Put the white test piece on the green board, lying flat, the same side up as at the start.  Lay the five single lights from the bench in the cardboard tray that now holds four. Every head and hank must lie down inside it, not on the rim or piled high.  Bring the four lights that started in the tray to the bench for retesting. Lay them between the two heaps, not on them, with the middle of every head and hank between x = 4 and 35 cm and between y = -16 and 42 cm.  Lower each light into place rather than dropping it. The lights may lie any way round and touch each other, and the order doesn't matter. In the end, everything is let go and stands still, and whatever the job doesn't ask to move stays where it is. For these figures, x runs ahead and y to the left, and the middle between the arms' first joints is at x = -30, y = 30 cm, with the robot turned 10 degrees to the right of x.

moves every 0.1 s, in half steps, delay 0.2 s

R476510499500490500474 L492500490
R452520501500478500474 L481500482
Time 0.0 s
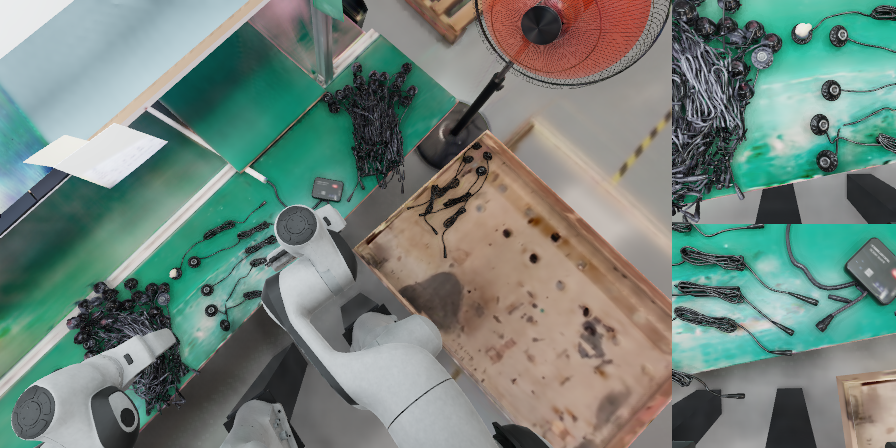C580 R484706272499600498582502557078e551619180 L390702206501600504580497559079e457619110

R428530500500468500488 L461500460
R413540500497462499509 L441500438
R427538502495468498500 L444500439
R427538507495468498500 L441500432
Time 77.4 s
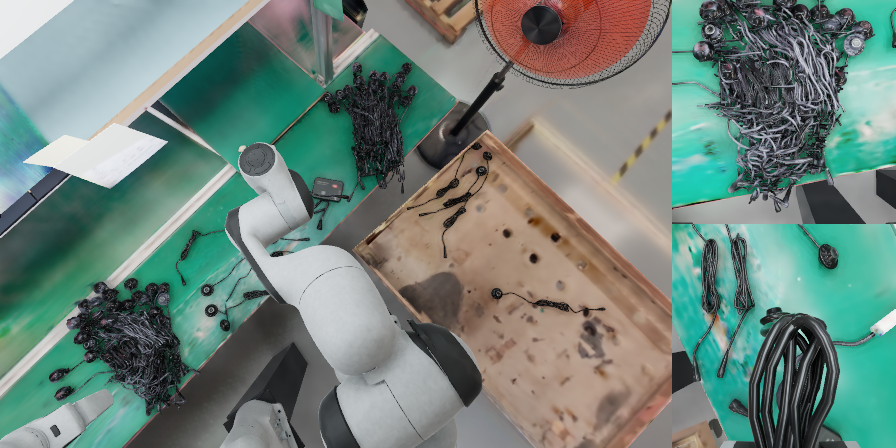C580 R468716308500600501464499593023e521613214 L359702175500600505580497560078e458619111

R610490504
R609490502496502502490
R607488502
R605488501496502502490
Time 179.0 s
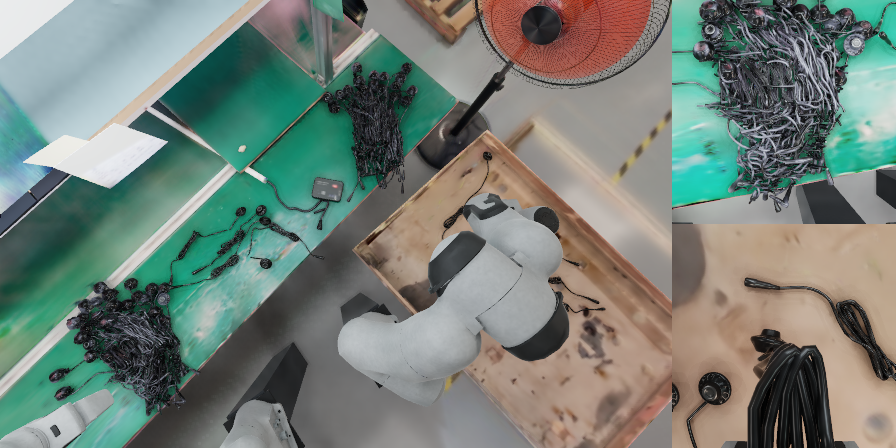C580 R632768287502600501482500598023e564632247 L359702175500600505580497560078e458619111

R593590524500496506490e570598553
R587598522500496506490
R578596519500498506490
R575604518500498506490
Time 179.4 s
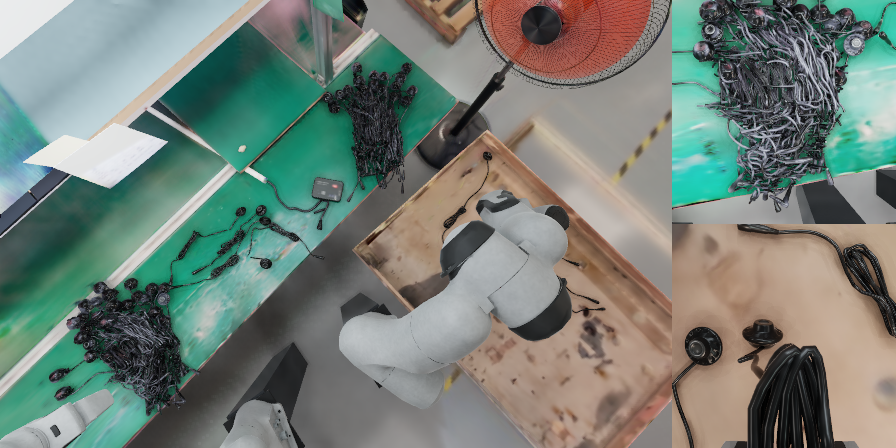C580 R644776290503600501482500598023e572642253 L359702175500600505580497560078e458619111

R574608516500498506490
R567600515500498506490
R563594515500496506490
R560588514503496507490
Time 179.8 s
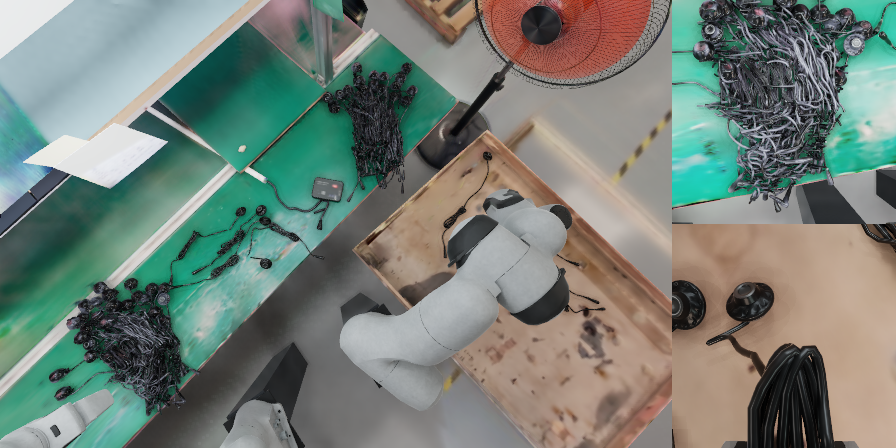C580 R652786291503600500482501598023e579652257 L359702175500600505580497560078e458619111

R561580516503496507490
R563576515503498507490
R559570512503498507490
R555568512502498506490
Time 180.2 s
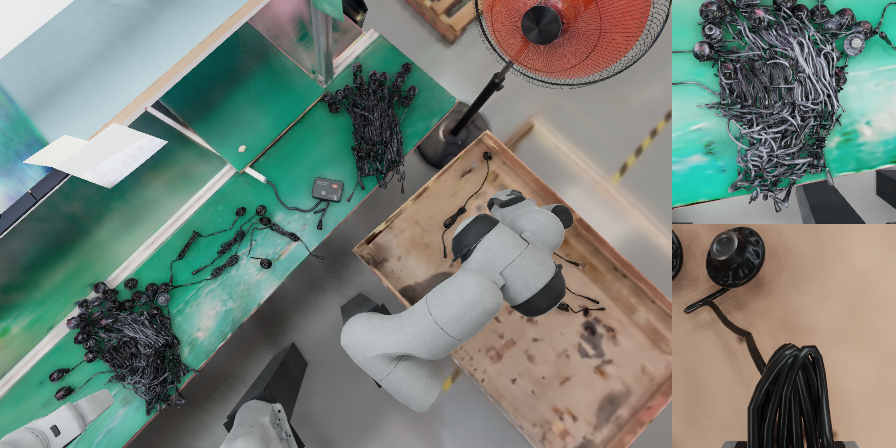C580 R659794293502600499482501598023e584661259 L359702175500600505580497560078e458619111

R541562509502496506490
R526556506502496506490
R516548502502496506526
R509540501503496507526
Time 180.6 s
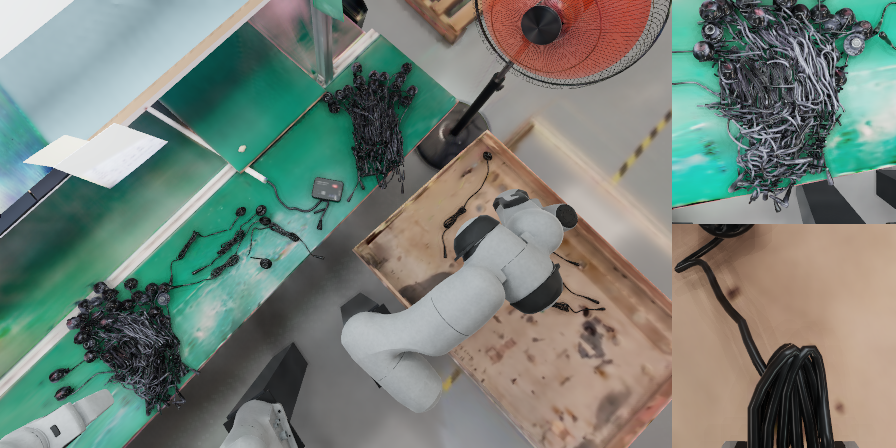C580 R665798294503600499482501598023e587667259 L359702175500600505580497560078e458619111

R508534499503498507520
R508530499503498507500
R508530499503498507500
R507530497502498506500
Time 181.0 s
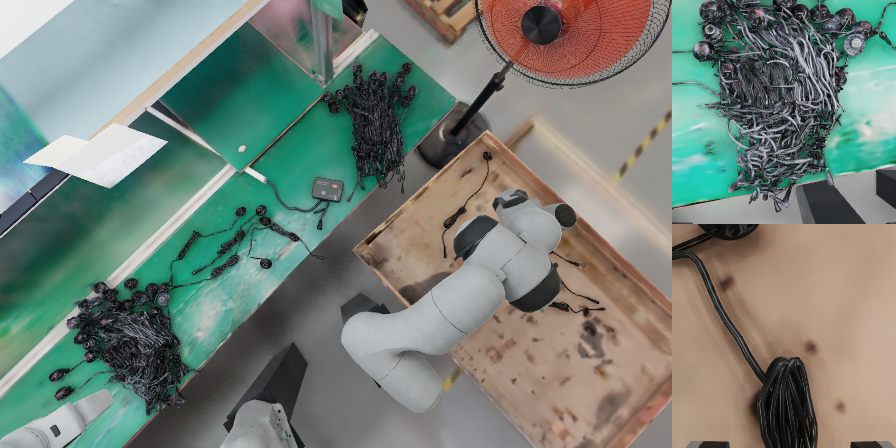C580 R665799295503600499482501598046e587669260 L359702175500600505580497560078e458619111

R508528499502498506500
R509522501
R506474504
R504424505
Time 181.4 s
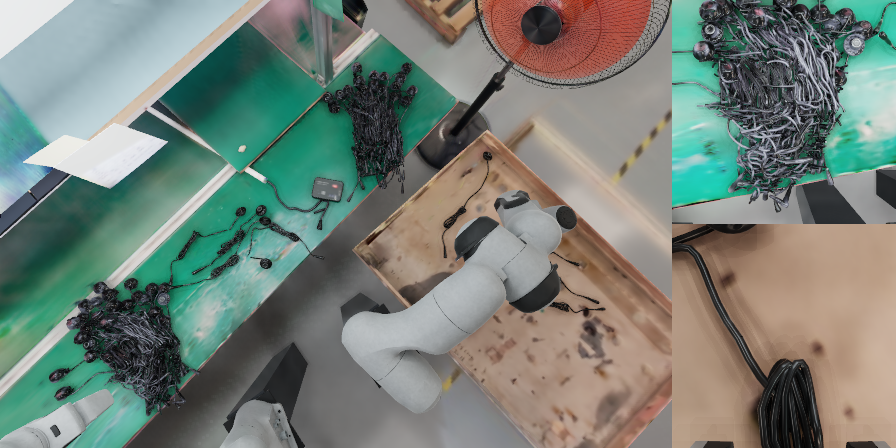C580 R666803294500600500481500598046e588671259 L359702175500600505580497560078e458619111

R487382510502490499500
R469350509500480500500e458374472
R435366510497474499500e448370474
R404392508496470500500
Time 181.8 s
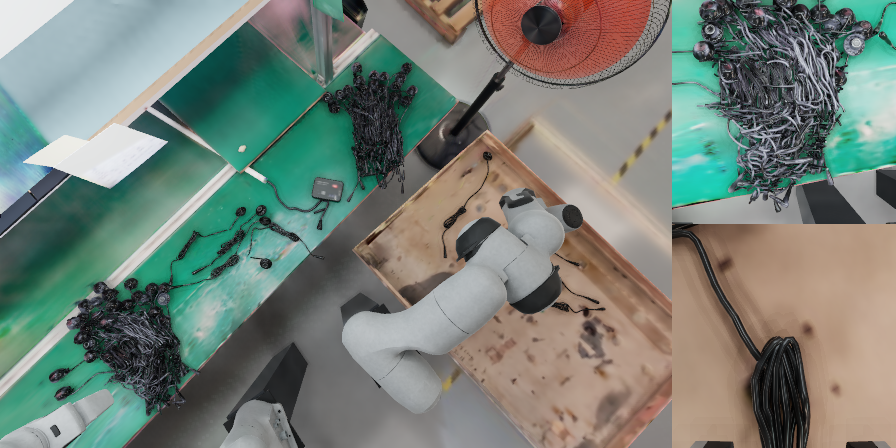C580 R669795297500600503478498597046e588668258 L359702175500600505580497560078e458619111

R386426507496472500500
R376454509494470500500
R376470509495470498500
R382478508494472496500
